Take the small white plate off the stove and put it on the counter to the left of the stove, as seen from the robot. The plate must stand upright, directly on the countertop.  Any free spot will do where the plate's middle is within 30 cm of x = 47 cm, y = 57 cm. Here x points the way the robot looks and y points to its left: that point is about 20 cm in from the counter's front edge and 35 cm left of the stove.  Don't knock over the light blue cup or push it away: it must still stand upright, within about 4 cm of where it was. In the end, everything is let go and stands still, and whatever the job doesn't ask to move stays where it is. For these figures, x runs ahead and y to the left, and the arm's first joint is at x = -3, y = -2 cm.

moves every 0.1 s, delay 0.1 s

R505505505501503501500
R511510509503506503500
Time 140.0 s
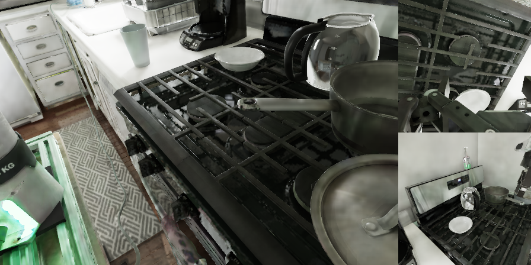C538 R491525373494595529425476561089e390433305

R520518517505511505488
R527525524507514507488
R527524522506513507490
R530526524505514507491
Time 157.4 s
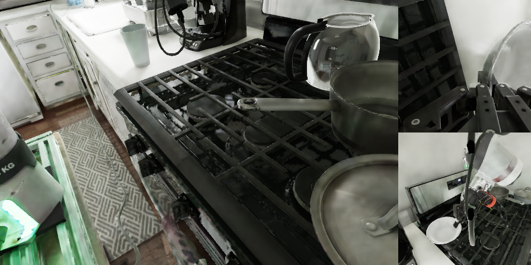C538 R494549444483577561475437573006e428432348

R483498536500487503494
R480499542500485503494
R486501535499489503494
R485502538499488503494
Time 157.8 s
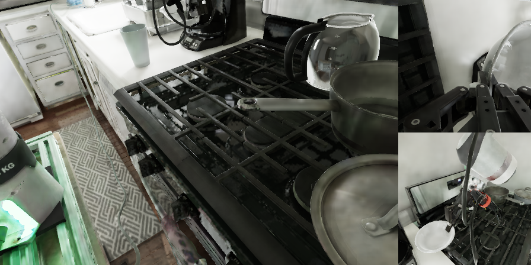C538 R488547453476577559467436569006e428433350

R483503539499487503494
R480502544499485503494
R486503536500488503494
R485505538499488503494
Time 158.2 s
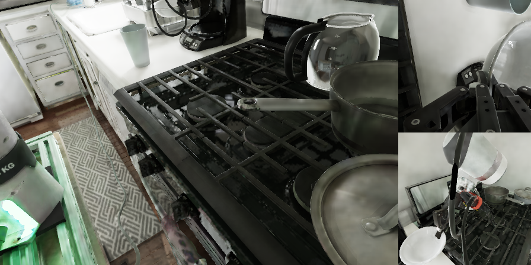C538 R482545462469577555459436565006e429435355

R484506540499487503494
R480505545499485503494
R485506537499488503494
R484508539499489503494
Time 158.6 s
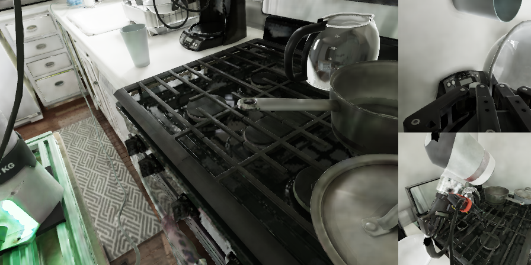C538 R475544473462577551451437560006e430438361

R483510540499489503494
R480510545499488503494
R485509537499490503494
R484513539499493503494
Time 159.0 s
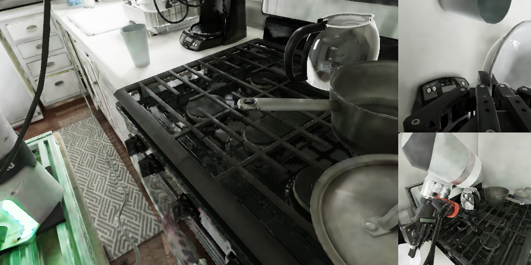C538 R470545482458577547446437555006e431441366

R483517540499496503494
R480520543499497503494
R485518536499498502494
R488527534
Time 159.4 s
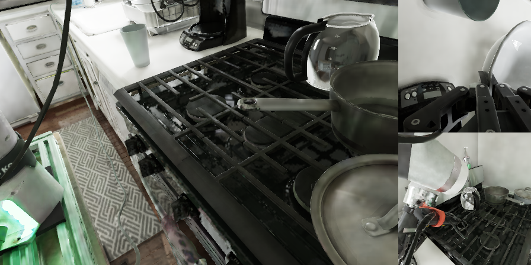C538 R463547492455577545445436554006e432445373

R490535533
R490543534
R493551529
R497556523
